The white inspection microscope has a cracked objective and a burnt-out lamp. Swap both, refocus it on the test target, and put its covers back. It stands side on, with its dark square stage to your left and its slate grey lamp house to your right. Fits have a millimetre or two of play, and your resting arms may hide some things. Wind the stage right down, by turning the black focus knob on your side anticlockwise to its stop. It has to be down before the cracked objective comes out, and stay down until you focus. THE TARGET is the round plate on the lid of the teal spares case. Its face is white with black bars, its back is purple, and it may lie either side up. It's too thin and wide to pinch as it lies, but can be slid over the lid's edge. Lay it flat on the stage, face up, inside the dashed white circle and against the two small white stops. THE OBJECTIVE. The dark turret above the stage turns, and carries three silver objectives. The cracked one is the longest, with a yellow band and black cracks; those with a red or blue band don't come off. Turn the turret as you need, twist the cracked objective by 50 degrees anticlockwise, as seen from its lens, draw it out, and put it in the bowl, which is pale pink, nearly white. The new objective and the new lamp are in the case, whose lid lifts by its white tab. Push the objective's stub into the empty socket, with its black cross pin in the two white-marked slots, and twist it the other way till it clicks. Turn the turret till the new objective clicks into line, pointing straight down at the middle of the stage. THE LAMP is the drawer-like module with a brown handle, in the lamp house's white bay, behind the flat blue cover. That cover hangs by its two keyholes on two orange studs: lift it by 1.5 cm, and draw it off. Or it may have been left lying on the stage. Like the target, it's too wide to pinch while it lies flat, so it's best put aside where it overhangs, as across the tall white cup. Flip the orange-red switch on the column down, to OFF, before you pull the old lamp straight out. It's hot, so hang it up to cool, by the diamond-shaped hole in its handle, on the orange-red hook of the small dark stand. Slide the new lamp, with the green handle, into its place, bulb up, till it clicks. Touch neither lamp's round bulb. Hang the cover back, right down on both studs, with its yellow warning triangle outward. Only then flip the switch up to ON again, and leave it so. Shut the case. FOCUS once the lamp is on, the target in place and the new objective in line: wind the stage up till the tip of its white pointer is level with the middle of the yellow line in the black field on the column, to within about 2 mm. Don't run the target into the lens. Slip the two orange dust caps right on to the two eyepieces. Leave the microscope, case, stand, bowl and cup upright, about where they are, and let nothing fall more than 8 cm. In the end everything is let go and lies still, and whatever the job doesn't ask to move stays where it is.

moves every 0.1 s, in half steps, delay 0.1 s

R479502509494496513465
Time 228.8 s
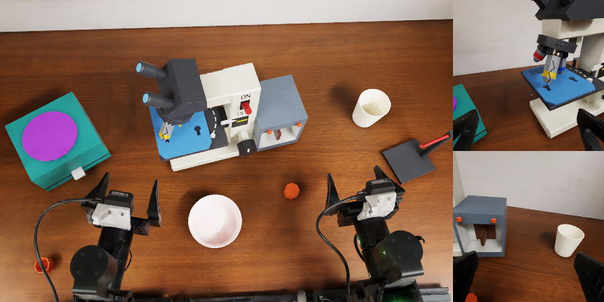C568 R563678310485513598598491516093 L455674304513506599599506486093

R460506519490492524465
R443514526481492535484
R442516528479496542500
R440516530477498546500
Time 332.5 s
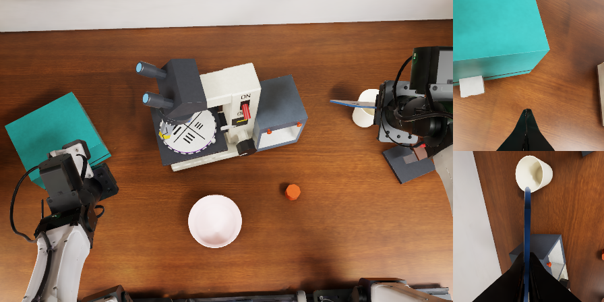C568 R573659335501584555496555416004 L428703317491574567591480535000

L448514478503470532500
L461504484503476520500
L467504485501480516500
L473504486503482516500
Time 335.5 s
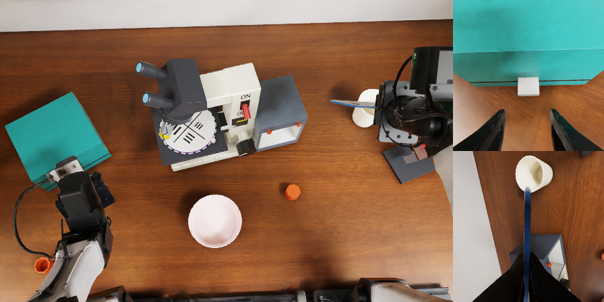C568 R573659335501584555496555416004 L417708312456563564584503554043

L483526521
L483520521502500498500
L482512523
L486510525
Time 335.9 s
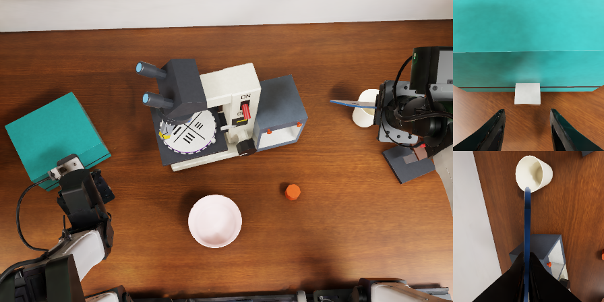C568 R573659335501584555496555416004 L415712314455563563583502556043

L490500524
L488494526506502499500
L485490531508502501500
L485492533506504501500
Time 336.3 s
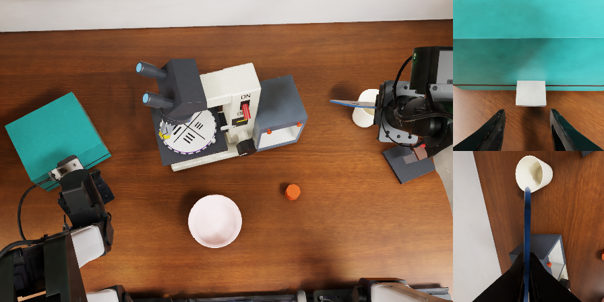C568 R573659335501584555496555416004 L414716315455564562582502557043

L485494533506504499500
L487492533506504501500
L489488530506504501500
L492486524506504501500
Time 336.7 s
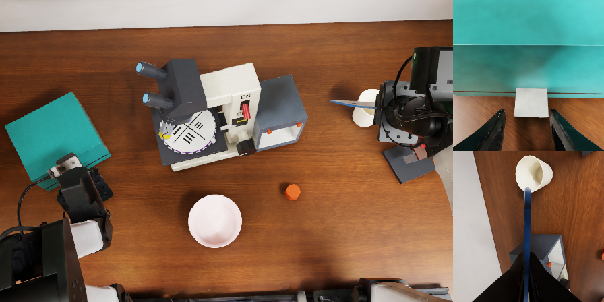C568 R573659335501584555496555416004 L413717316455564562582502557043

L492484524506504501500
L491484522506504501500
L491484522506504501500
L495486517504504501500
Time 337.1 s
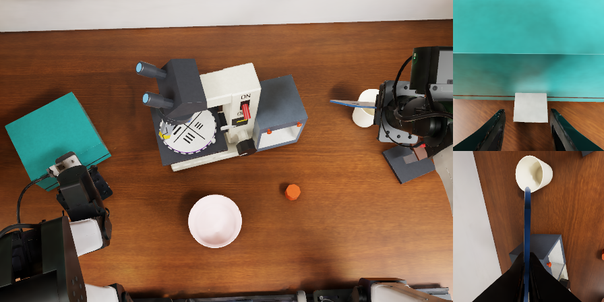C568 R573659335501584555496555416004 L412717318455563563582501557043

L498492511
L499498506
L500500502
hold
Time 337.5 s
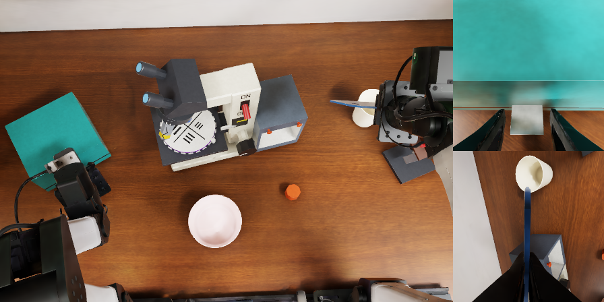C568 R573659335501584555496555416004 L412715319456562565583501556043

hold
L500500500500500500495
L500500500500500500495
L500500500500500500495
L500500500500500500495
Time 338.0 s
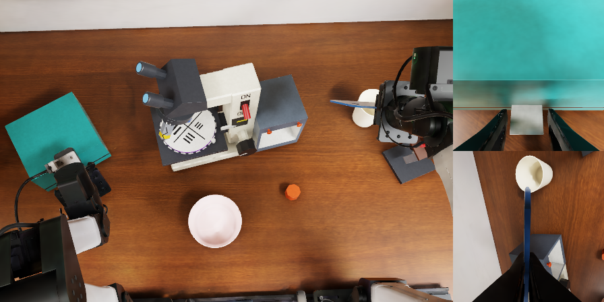C568 R573659335501584555496555416004 L412715320456562565583501556039

L500500500500500500495
L500500500500500500495
L500500500500500500495
L500500500500500500495
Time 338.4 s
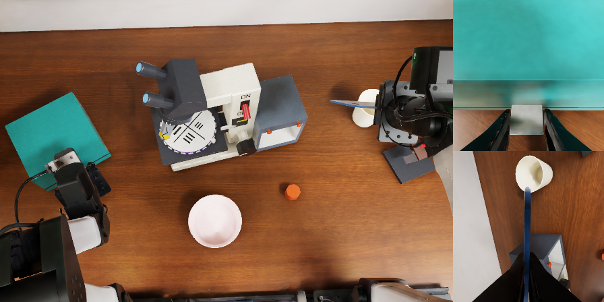C568 R573659335501584555496555416004 L412715320456562565583501556032

L500500500500500500495
L500500500500500500495
L500500500500500500495
L500500500500500500495
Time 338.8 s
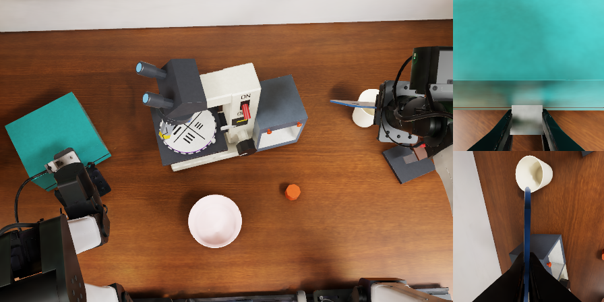C568 R573659335501584555496555416004 L412715319456562565583501556026

L500500500500500500495
L500500500500500500508
hold
hold
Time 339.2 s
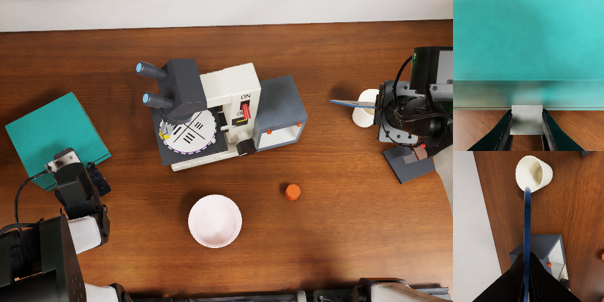C568 R573659335501584555496555416004 L412715319456562565583501556026

L498474502498500498500
L497450505493500497500
L492422511495500497500
L489406518499500496500
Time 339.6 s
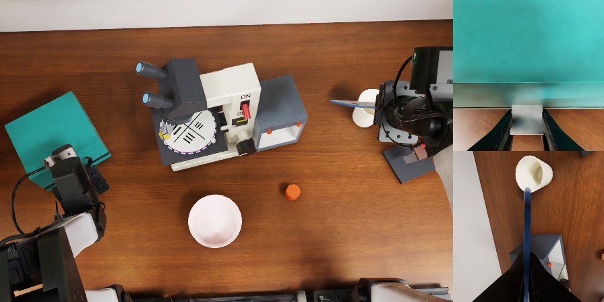C568 R573659335501584555496555416004 L412713319458568561583502555026

L483396529502500498500
L478390538504498499500
L471390547506498499500
L465386556510498500500
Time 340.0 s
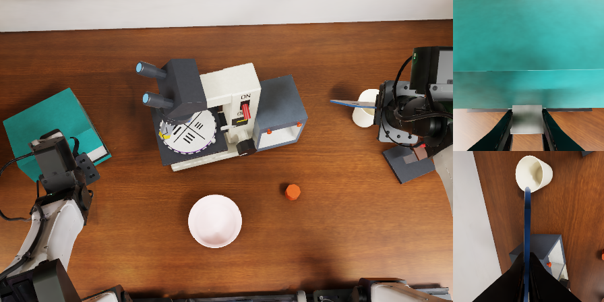C568 R573659335501584555496555416004 L411703321463576554584502554026

L458384568512498502500
L455394570509498503500
L458422566502500500500
L460438563500500498500
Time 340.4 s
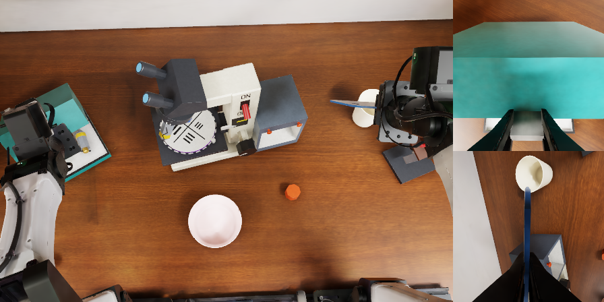C568 R573659335501584555496555416004 L404686331463575555583501556026

L456446566500500498500
L456454566
L456464564498500498500
L463474557
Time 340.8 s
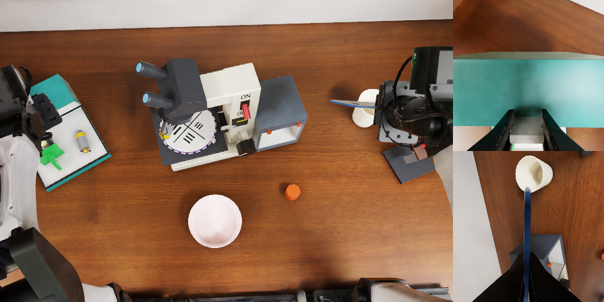C568 R573659335501584555496555416004 L397678341463576553583501556026

L467482548
L474488539
L479492532
L482496527
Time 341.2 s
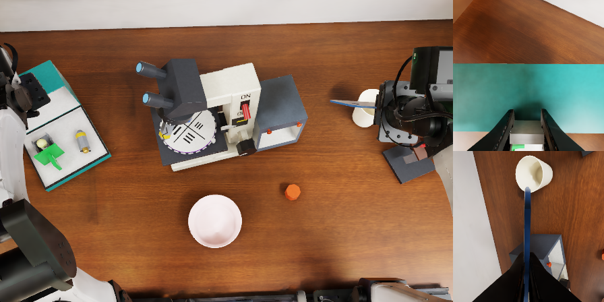C568 R573659335501584555496555416004 L392675349464577553583501556026

L487498518
L490498516
L490500514
L488500516498502498500
